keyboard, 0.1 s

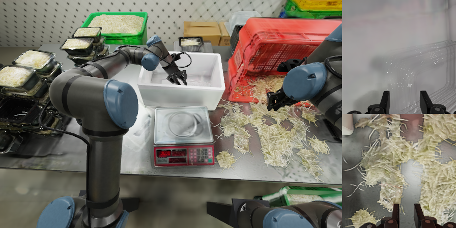R 427 488 323, 0 100 0, 100 0 -5, 22. L 64 654 618, 54 82 -18, 78 -57 -24, 42. Camera 742, -1 86 52, 100 2 0

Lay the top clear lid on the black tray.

L> d1 r6 x40
